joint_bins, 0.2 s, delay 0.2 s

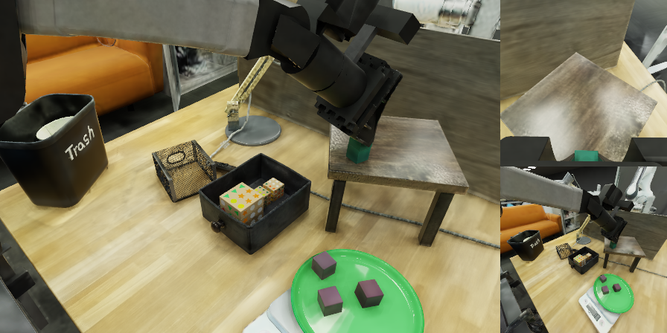R joints -24 141 125 -23 0 0, 588 -256 190, 73 -31 -61, -40 -92 0, 22. Camera 143 -405 468, 61 51 -60, 63 -78 -2

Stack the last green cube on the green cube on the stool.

128 128 130 126 128 128 142
